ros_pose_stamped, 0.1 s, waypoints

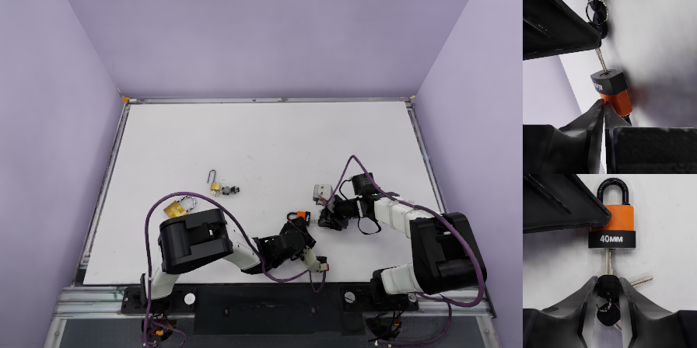R 227 -165 31, 14 75 -65, 98 -20 -2, 23. L 223 -104 31, 60 -64 -48, -35 34 -87, 0. Camera -156 7 953, 51 1 -86, 0 -100 -2
right_pose: {position: {x: 0.2271, y: -0.1654, z: 0.0313}, orientation: {x: -0.707, y: -0.571, z: -0.318, w: 0.271}}
right_gripper: {position: 0.0230}
left_pose: {position: {x: 0.2231, y: -0.1037, z: 0.0306}, orientation: {x: -0.327, y: 0.797, z: -0.474, w: 0.182}}
left_gripper: {position: 0.0000}

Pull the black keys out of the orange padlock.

right_pose: {position: {x: 0.2205, y: -0.1824, z: 0.0327}, orientation: {x: -0.706, y: -0.574, z: -0.311, w: 0.275}}
right_gripper: {position: 0.0000}
left_pose: {position: {x: 0.2226, y: -0.1055, z: 0.0308}, orientation: {x: -0.324, y: 0.815, z: -0.445, w: 0.181}}
